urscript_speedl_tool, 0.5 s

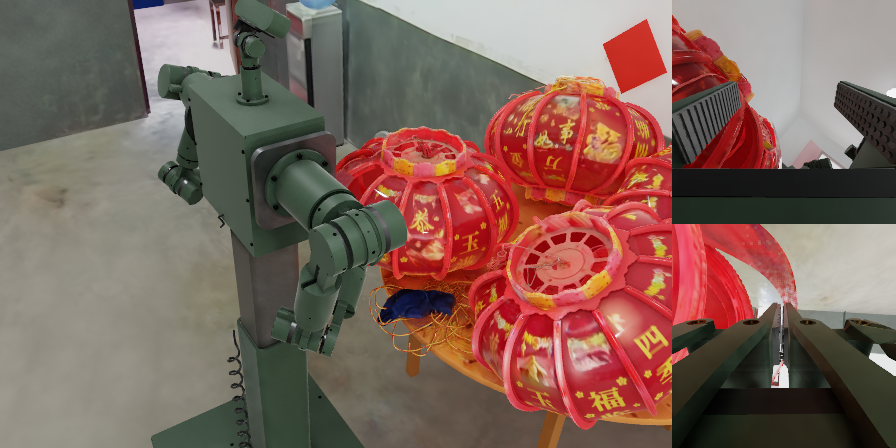R -26 1082 1496, -35 46 81, -89 9 -44, 2. L -118 933 1725, 79 -55 -27, -61 -65 -45, 83. Base. Head 0 34. Camera 1298, 0 56 83, 100 0 0

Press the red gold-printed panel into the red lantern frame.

speedl(in_tool([0.002, -0.001, 0.002, 0.00, 0.00, 0.00]), a=5) # right
rq_move(255) # right
speedl(in_tool([-0.018, -0.021, -0.019, 0.00, 0.00, 0.00]), a=5) # left
rq_move(1) # left
set_base([0.000, 0.000, 0.000])
set_head([0.00, 0.00])
